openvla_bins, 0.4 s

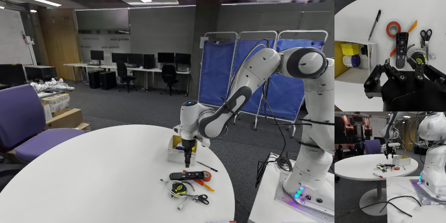R 110 273 873, 2 92 40, -13 40 -91, 69. Camera 681, 4 -93 -37

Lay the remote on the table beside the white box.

126 132 121 125 127 127 199
